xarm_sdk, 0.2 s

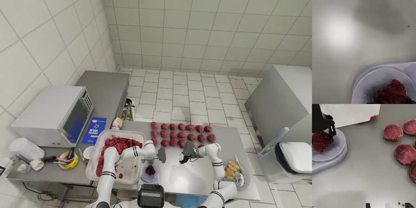R 390 -205 102, 16 42 -90, 95 -32 2, 66. L 292 30 67, -9 -1 -100, -99 -7 9, 49. Camera -41 -12 1200, 65 3 -76, 7 -100 2
right.set_servo_cartesian([389.7, -204.8, 101.7, 179.0, -26.4, 71.7])
right.set_gripper_position(850)
left.set_servo_cartesian([291.6, 30.2, 67.3, 175.1, -0.1, -86.0])
left.set_gripper_position(634)

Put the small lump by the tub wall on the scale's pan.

right.set_servo_cartesian([386.7, -204.1, 100.5, 179.7, -25.5, 72.3])
left.set_servo_cartesian([291.3, 31.3, 61.4, 175.1, -0.1, -87.0])
left.set_gripper_position(596)
